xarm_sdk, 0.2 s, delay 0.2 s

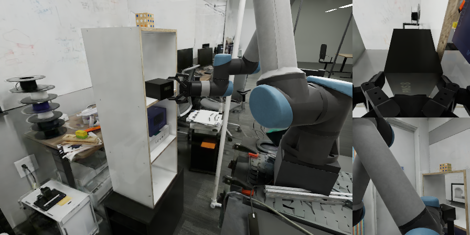R 571 -112 40, 90 44 0, -1 0 -100, 85. Camera 162 617 269, 41 -81 -41, -89 -45 0
arm.set_servo_cartesian([571.4, -112.3, 40.2, -90.2, 0.3, -63.9])
arm.set_gripper_position(849)

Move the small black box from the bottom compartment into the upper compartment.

arm.set_servo_cartesian([552.9, -97.2, 41.2, -90.1, 0.2, -63.9])
arm.set_gripper_position(850)
